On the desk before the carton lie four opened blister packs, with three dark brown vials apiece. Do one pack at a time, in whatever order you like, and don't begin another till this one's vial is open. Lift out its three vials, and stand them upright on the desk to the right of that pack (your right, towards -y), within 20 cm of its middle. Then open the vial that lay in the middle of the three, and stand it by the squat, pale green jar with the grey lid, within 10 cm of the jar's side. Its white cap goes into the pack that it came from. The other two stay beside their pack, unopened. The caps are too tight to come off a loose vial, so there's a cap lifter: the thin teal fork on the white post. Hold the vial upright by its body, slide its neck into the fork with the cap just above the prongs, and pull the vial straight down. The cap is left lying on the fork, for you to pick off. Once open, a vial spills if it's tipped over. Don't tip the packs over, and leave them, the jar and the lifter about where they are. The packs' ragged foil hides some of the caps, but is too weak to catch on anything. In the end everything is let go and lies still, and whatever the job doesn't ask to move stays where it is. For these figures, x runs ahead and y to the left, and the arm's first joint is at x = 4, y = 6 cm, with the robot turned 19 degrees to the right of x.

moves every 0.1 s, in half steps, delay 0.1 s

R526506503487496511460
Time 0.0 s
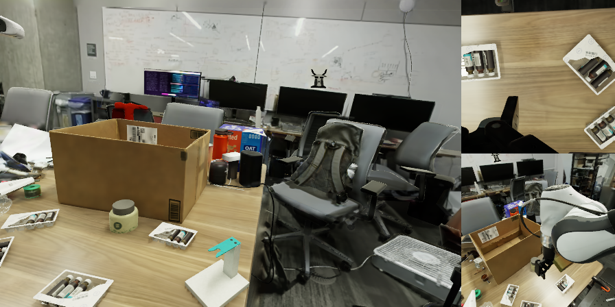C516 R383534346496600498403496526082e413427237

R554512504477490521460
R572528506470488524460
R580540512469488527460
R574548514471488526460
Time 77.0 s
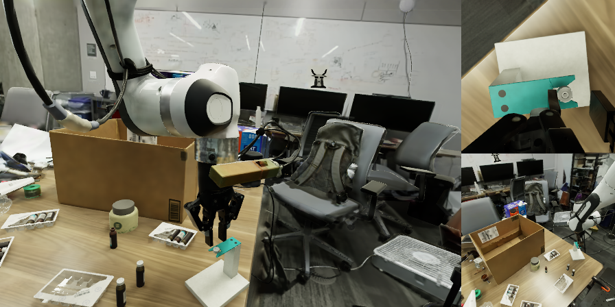C516 R494582356509599490420501440026e439435297

R506528504
R506526504
R506524504
R507522505
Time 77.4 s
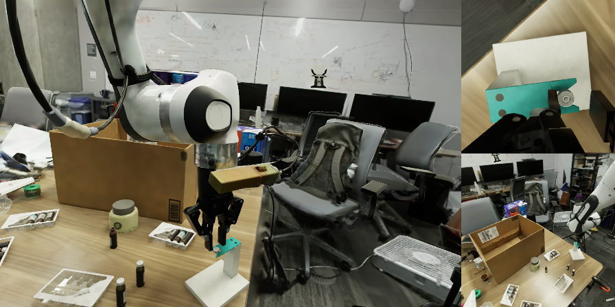C516 R494584356509599490420501440026e440436298

R507520505
R505518506
R505514506
R505512506
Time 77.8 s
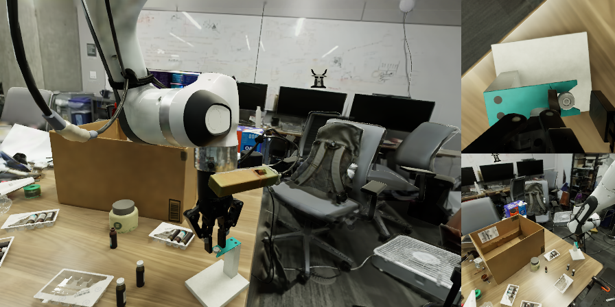C516 R494585356509599490420501440026e440437299

R507512505
R507510505
R507510505
R507508505
R505504506
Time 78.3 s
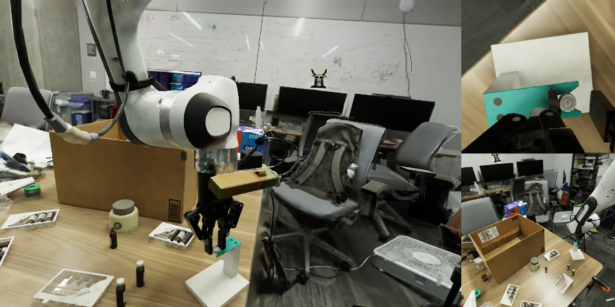C516 R494586356509599489420501440026e440437300

R504502503
hold
hold
hold
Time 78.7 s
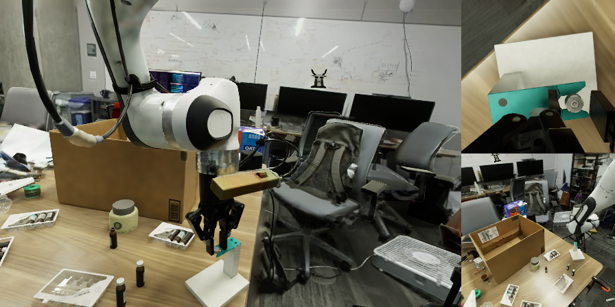C516 R495587357509599489420501440026e441438301

hold
R497498499500500500473
R497498499500500500473
R497498499500500500475
R497498499500500500485
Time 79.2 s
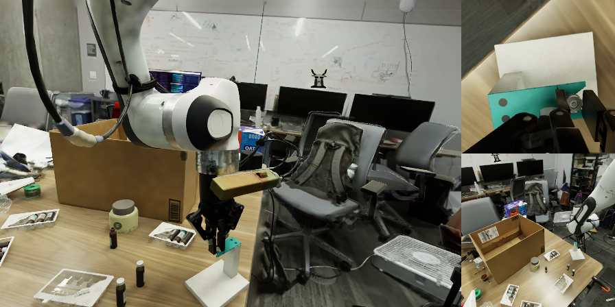C516 R495587357509599489420501440014e441438301

R499490498500500500486
R499484498500500500486
R480468496501506502486
R462454495503512501490
R432460489504518503490
R406470482504524503490
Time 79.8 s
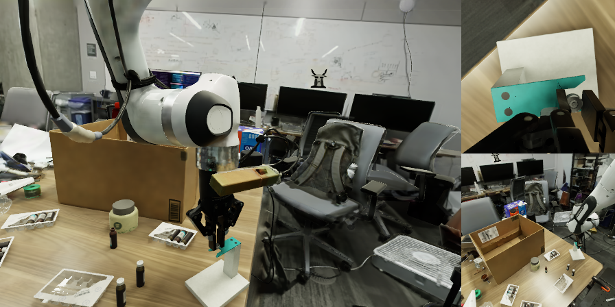C516 R494585358509599491419502442013e440437299

R388482478504524503490
R383492476504524503490
R383496476504524503490
R390500477505524502490
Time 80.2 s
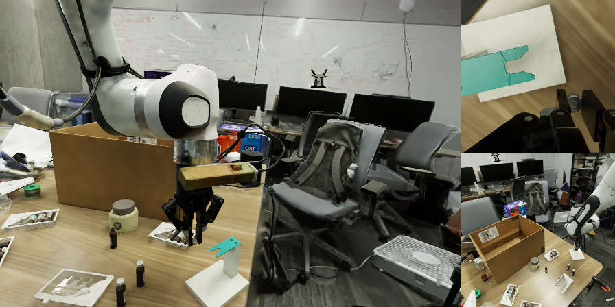C516 R480583356506599491414501449013e435433295

R393502478505522502490
R394504479506522499490
R394506481506522499490
R394510481506520499490
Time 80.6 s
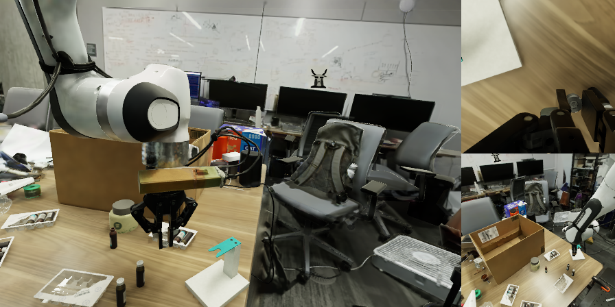C516 R465585354505600492410501457013e432431292

R394512481504520500490
R396512480505520502490
R397516482505522502490
R399518481507522501490
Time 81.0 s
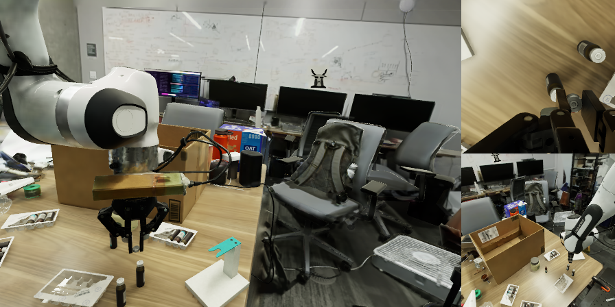C516 R450588353503600494407501464013e428431292

R401520480504522500490
R401528480504522500490
R403534481504522500490
R407540484504522500490
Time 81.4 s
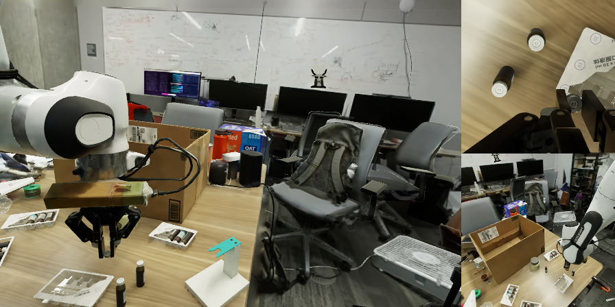C516 R436591351502600496404501472013e425431293

R411554484504524500490
R419560487505524502490
R430562486503522501490
R447554488503520501490
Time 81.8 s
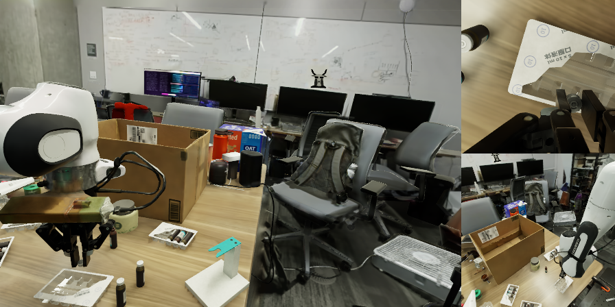C516 R424597350501600499402501481013e421433299

R467552492500514500490
R482548496500510500490
R491546500500508500490
R495536503500506500490
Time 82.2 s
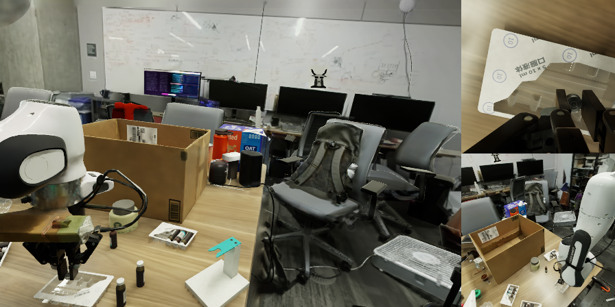C516 R419604348501600500401501486013e420438306

R495532503
R495528503
R496528502
R496524502
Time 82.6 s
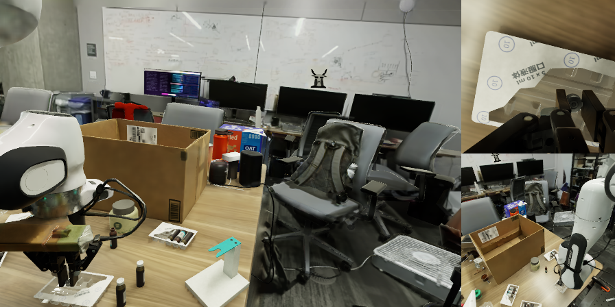C516 R419608348501600500401501486013e420441311

R496524502
R496524502
R496520502
R496516500
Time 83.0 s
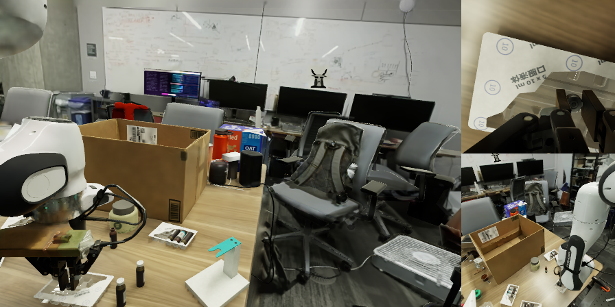C516 R419610348501600500401501486013e420443313

R496512500
R496508500
R496506500
R496506500
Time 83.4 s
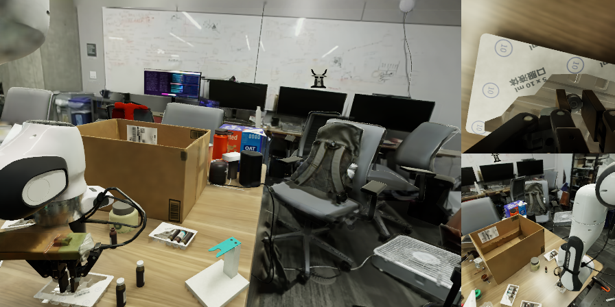C516 R419611348501600500401501487013e420444314

R496504500
R498504501
hold
hold
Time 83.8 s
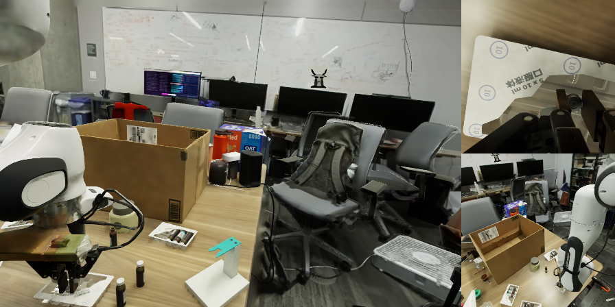C516 R418612348501600500401500489013e420445315

hold
hold
hold
R500498500500500500514
R500498500500500500508
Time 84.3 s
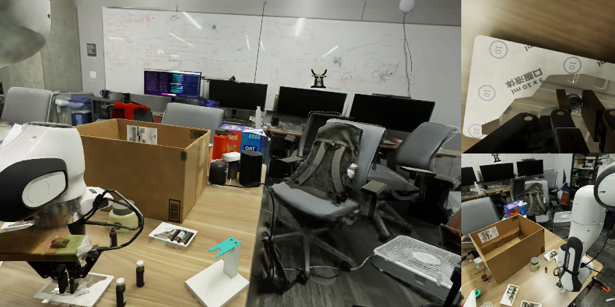C516 R418612348501600500401500489013e420445315

R500498500500500500508
hold
R502474499
R502450499
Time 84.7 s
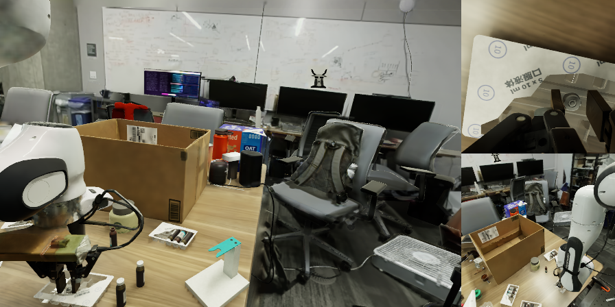C516 R418612348500600500401500489021e420445315

R517436516507504492500
R532428529513508487500
R544440543516512483500
R544456552516512483500
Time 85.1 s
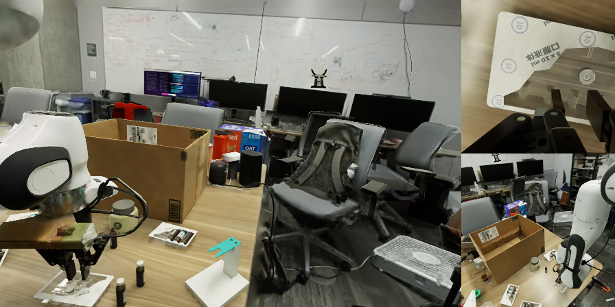C516 R422606353504600505400505492021e417442311

R548472561519514484500
R540484549513512487500
R546492555513512487500
R551498562513512487500
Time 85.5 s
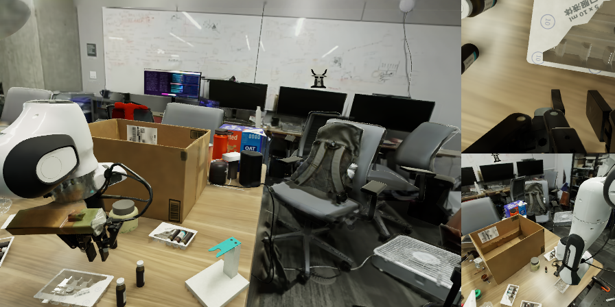C516 R429601361512598513401512498021e412440309

R559500573516512483500
R547504559513510487500
R547506562513510485500
R549506567513510485500
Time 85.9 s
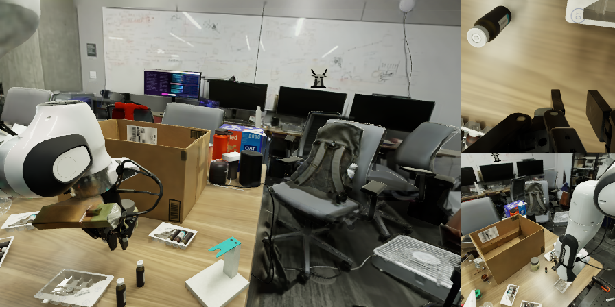C516 R436601370518597519402518504021e410443312

R558504576514512484500
R547504563512510487500
R550506564513510487500
R553506570514510484500
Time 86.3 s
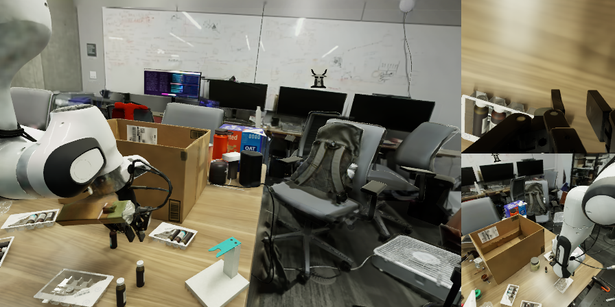C516 R444601379524594524403522510021e407448317

R556506572516512483500
R547506563514510484500
R539508556514510484500
R533508548514510484500
